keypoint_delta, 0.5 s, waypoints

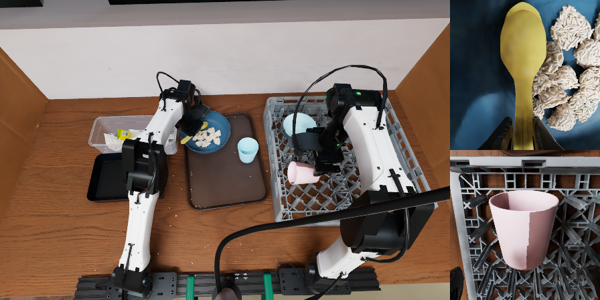R 256 638 333, -12 99 -2, -2 2 100, 91. L -134 793 540, 10 98 19, 82 3 -57, 14. Camera 849, -1 87 50, 100 1 0

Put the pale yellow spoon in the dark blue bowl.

R500500500500500505500500496 L498493502493498513515499497
